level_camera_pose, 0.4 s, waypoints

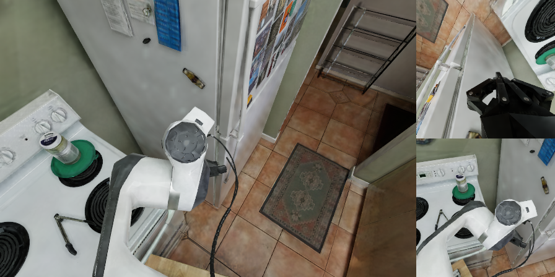R -83 586 370, -14 83 53, -98 -5 -19, 0. Camera 878, 0 84 55, 100 0 0
R479646342486583553402495481000

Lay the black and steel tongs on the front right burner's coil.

R434662337478588541407495463000
